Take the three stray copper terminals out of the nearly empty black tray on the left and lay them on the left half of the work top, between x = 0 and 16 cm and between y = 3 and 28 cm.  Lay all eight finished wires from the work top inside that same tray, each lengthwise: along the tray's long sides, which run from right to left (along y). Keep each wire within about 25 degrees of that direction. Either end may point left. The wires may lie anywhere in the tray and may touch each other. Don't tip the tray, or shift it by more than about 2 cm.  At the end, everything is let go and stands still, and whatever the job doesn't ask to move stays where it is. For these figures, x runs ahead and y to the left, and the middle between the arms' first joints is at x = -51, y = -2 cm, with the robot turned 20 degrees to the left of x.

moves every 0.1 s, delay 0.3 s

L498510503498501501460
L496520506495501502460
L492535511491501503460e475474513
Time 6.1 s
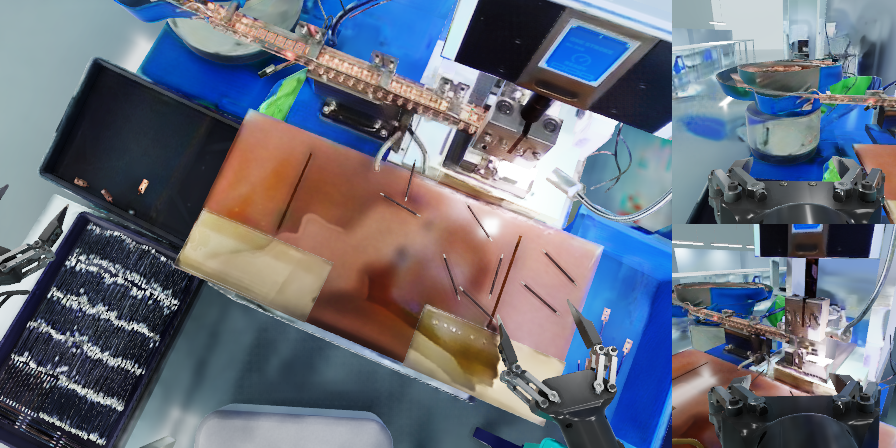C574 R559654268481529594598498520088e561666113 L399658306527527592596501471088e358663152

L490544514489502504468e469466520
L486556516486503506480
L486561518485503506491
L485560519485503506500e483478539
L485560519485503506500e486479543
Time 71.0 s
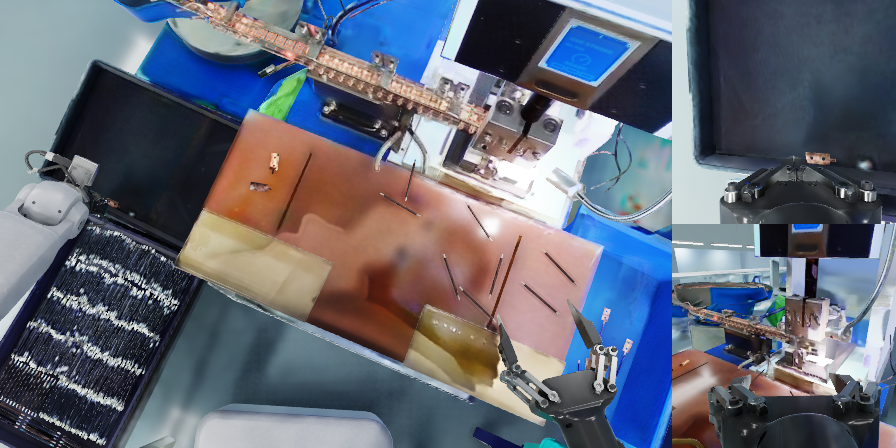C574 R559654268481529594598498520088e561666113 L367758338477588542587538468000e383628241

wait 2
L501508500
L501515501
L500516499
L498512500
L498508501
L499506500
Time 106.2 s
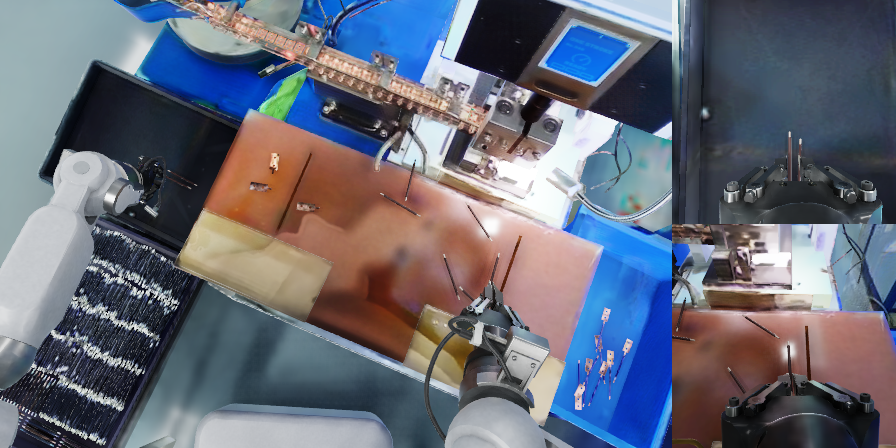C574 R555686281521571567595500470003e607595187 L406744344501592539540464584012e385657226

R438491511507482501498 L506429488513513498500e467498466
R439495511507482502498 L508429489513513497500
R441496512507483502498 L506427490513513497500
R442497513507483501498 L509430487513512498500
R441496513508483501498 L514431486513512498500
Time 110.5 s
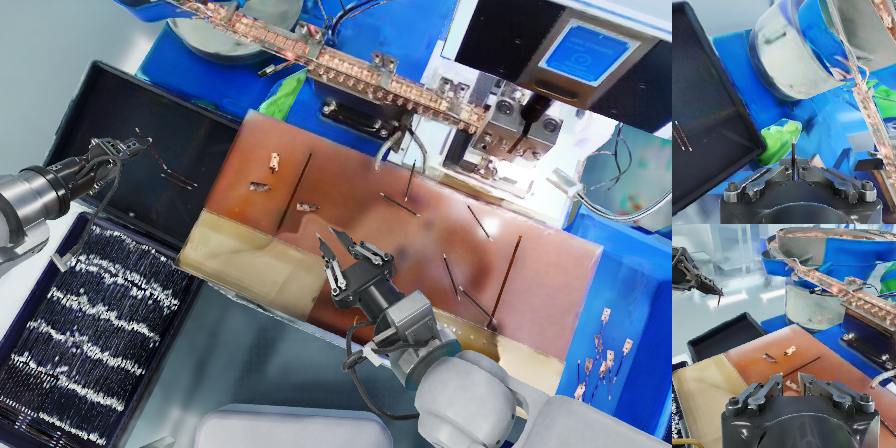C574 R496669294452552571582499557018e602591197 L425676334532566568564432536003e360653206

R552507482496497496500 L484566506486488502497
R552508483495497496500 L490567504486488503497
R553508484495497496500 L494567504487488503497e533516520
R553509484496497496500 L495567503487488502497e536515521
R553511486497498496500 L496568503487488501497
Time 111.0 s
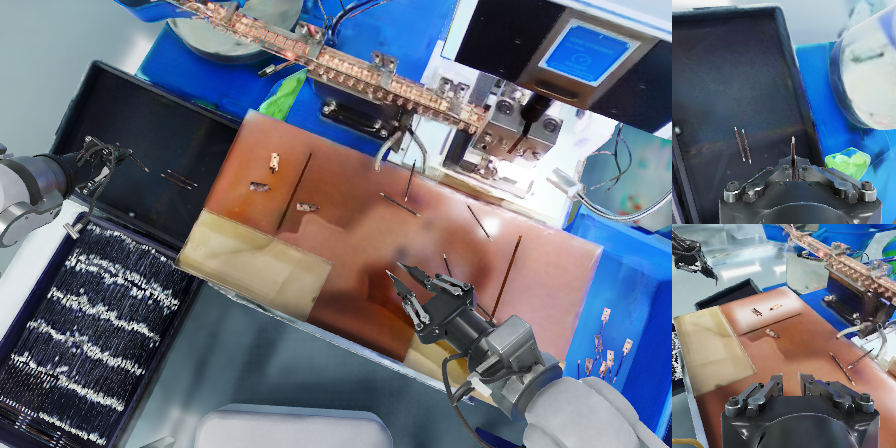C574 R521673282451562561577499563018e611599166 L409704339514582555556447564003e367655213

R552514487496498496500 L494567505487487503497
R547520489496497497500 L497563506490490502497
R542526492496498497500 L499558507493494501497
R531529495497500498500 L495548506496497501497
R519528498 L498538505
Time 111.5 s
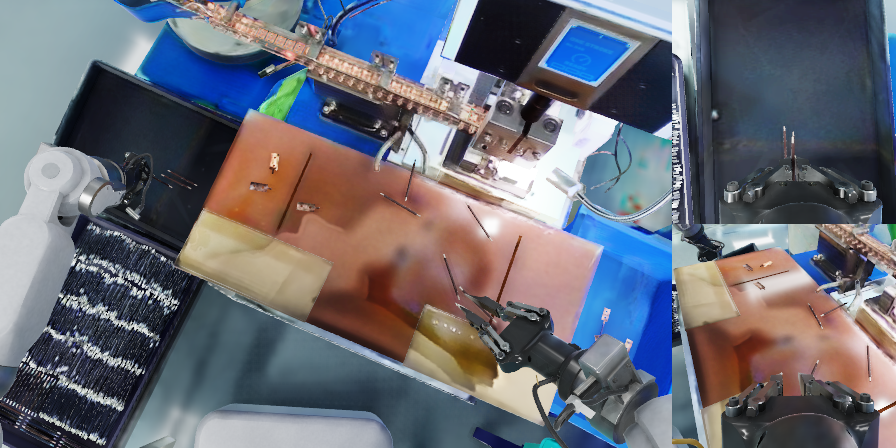C574 R548680271451570552572499570018e610611147 L408741341500593537542467585003e387660224

R509524498 L498524504
R505518500 L499516503
R501509500 L499506503
R501505499
R500503499 L499498502
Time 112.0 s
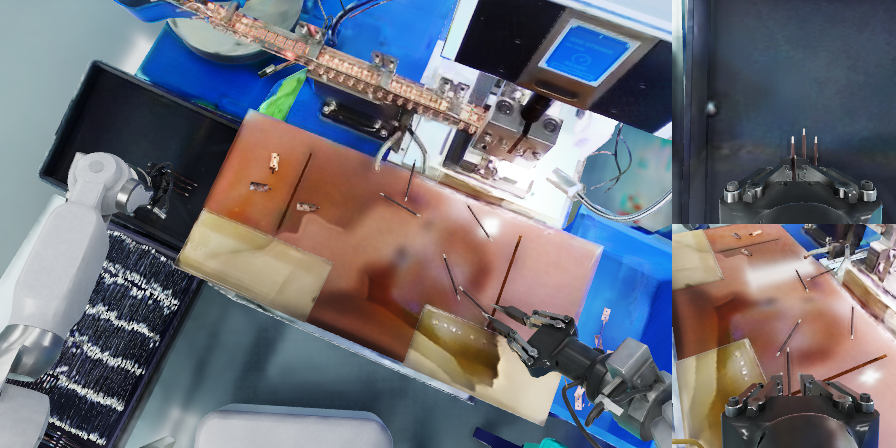C574 R556690270452572550572499570018e610611146 L407758343499594533540470587003e398658231

R500503499 L499498502
R500502499 L499498502
R500502499
R500502499
hold
hold
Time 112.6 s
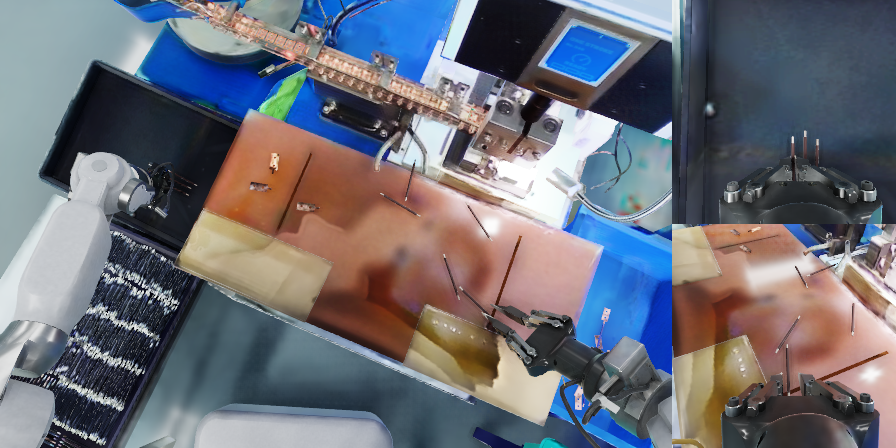C574 R557691270452572550572499570018e610610147 L407759344498594533540470587003e400657233

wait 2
R500503500 L500500500500500500514
R499505501 L500500500500500500509
R499507500 L500500500500500500507
R499506500
R500505499500500500482
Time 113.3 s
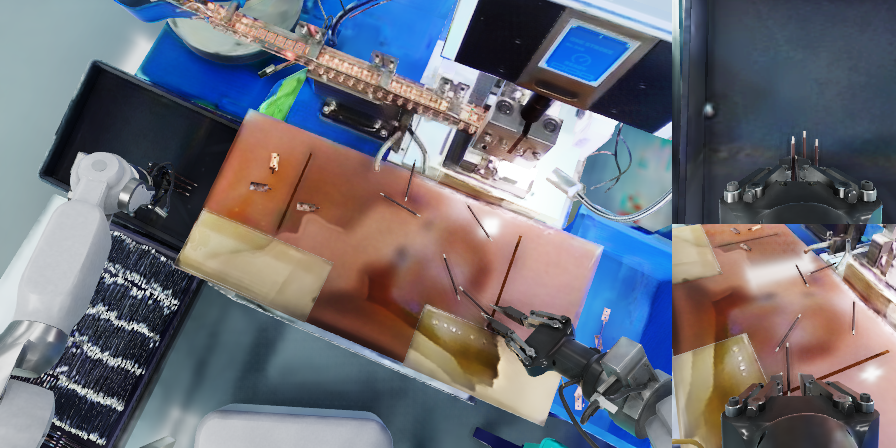C574 R556693270452572550572499570018e610609148 L407759344498594533540470587012e400657233

R500504499500500500482
R500503499500500500490
R500502499
R501502499
R501502499
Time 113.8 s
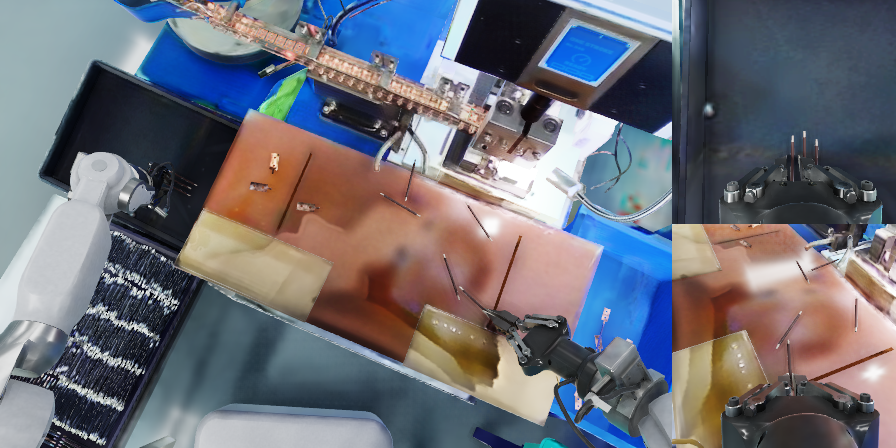C574 R556694270452572550571499570003e610609149 L407759344498594533540470587012e399658233

R500502499
R500502498
R500502498
R500502498
R499493497 L499490498
R497485496 L499480496
R484473502502501501498 L499464494
R472465508504502503498 L500453492502501499500
R457468511505503504498 L502441493508506498510
R450475514506503505498 L503436493512510498510
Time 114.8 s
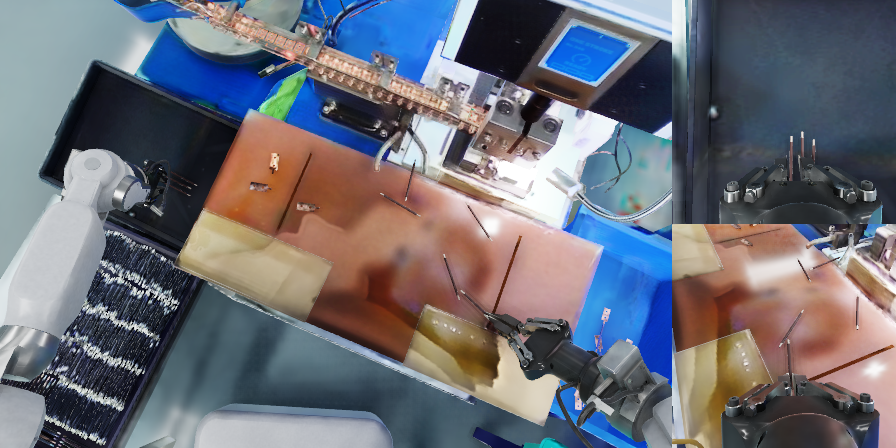C574 R556692269453573549572500569004e610610148 L406753342497595532540471587012e395658230

R443483514506502505498 L503436491513512498507
R445488515506503504498 L506434492513512497500
R444492514505503504498 L506434492513512497500e475500473
R444495514504503505498 L505434492513512498500e479499476
R445498513504502504498 L507435491512511497500
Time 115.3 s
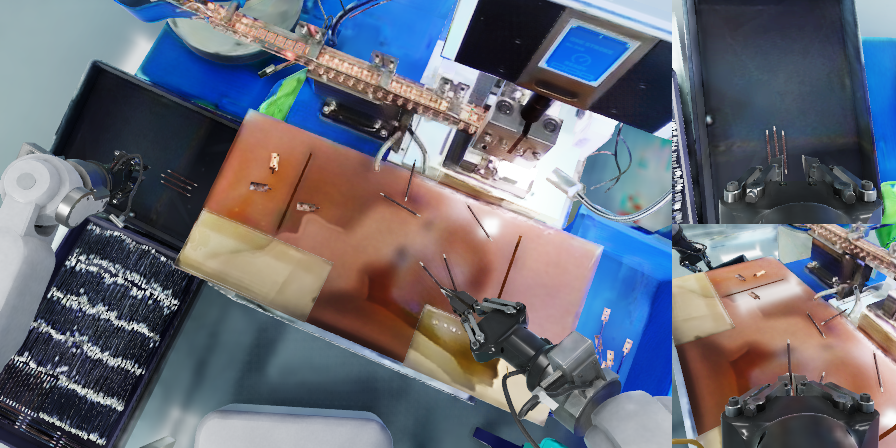C574 R535680278453565560578498563004e610606156 L406724339506588546549457576021e376660217

R445498513504502504498 L507434491513511497500
R444496514504503505498 L514436490513511497500
R445495515505503504498 L520440486512511498500
R445495517505503504498 L534448482513511498500
R446494518505503505498 L542455479513511498500
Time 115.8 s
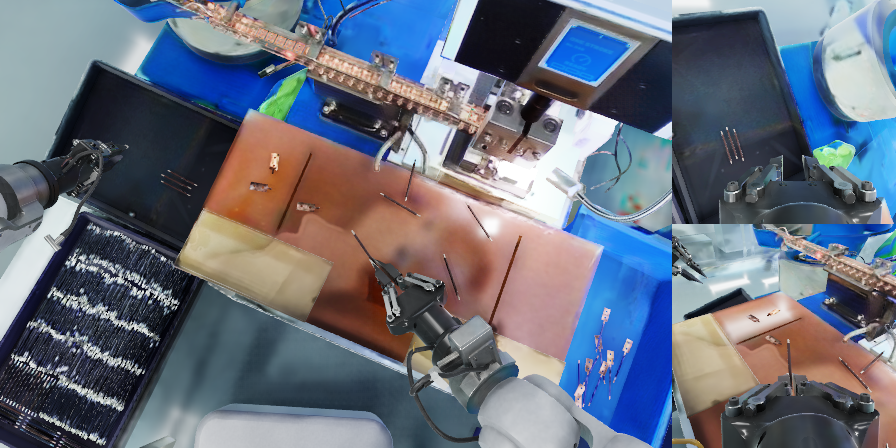C574 R506678289453554570583499556004e605592190 L411687335524574563561438550021e364657205

R449491523505504505498 L553471475512512497500e492501482
R451490526505504505498 L556480475512512497500e495503483
R456487528503502504498 L560493475511511499500
R462488529 L564498476511511498500
R472486528 L564503482506507498500
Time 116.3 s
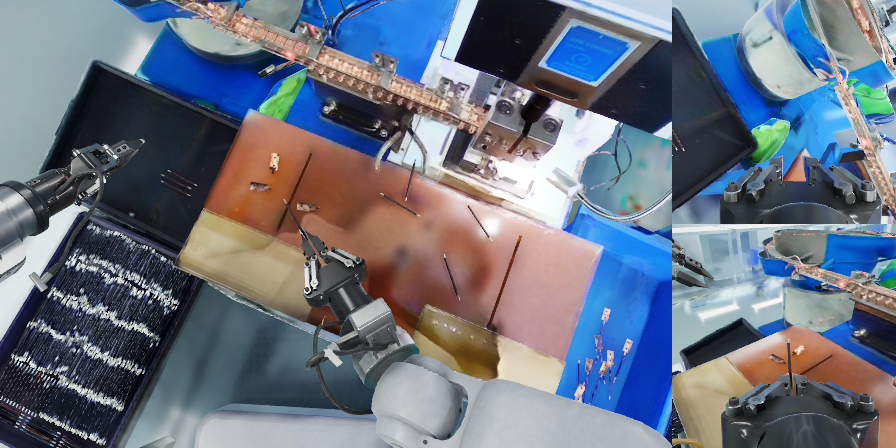C574 R481675301455544578587500550004e590593218 L432666325541556572564426521021e360657199

R479487524 L558508488
R487491517 L549507499
R491491512 L537507507
R496495506 L519509511
R497496503 L511509510
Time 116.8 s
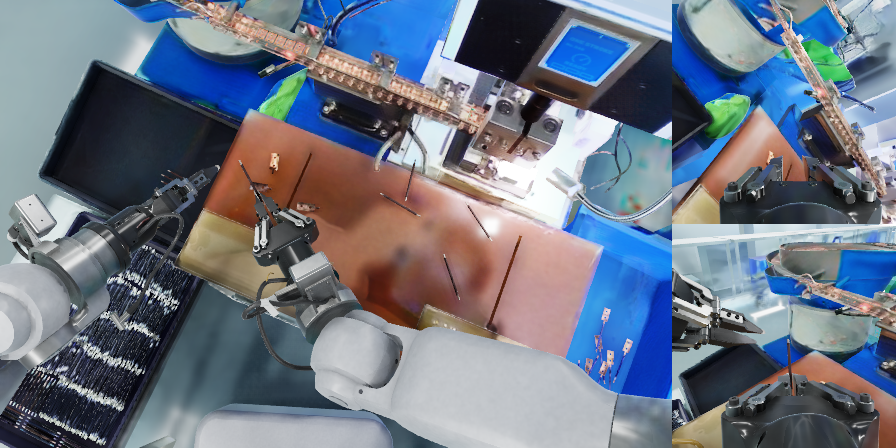C574 R468671312455544578587501549004e579594229 L458667318548549573564424508021e366664198

R498496501 L503505507
R498496500 L501502502
R498497500
R498496500
R498497500
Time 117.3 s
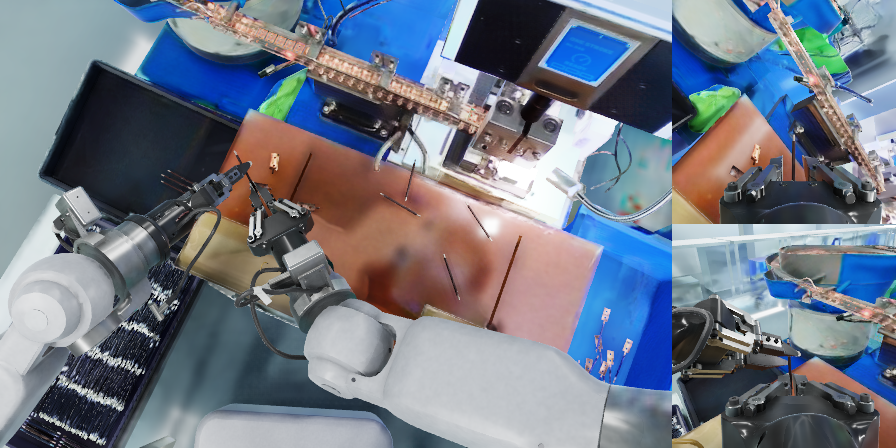C574 R467670314455543578587501549004e577594230 L466670321549549572564424508021e372667203

hold
hold
hold
L501499500500500500479
L501499500500500500479
L501499500500500500487
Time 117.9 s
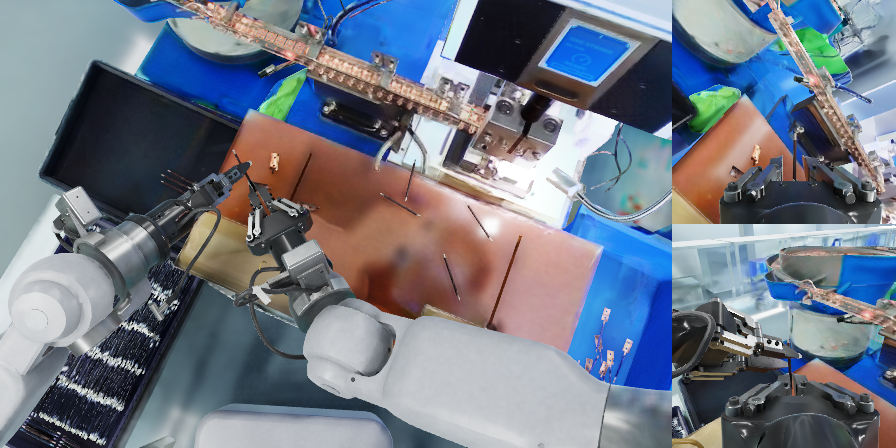C574 R467670314455543578587501549004e577594230 L466670321549549573564424508021e372667203

L501499501
R501499501501501500516 L501498501
R501499500501501500516 L501498500
R505497494500500500512 L489499503
R510495487 L479500506
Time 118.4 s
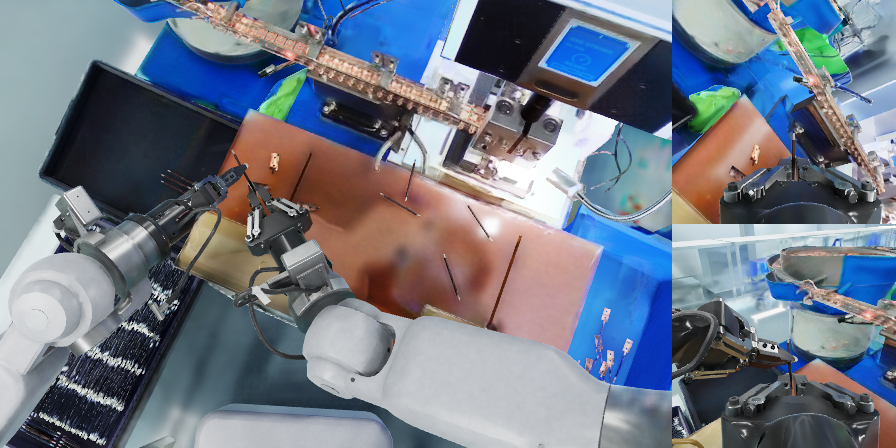C574 R467669314455543578587501549004e578594230 L467670321549549573564424508004e372667203

R524494484 L459501512499498500497
R534496481499500499500 L449503514497497501497
R544500484497500497500 L436503518492493502497
R548501487495500496500 L431501520489489502497
R552503493495501496500 L430504521488487503497
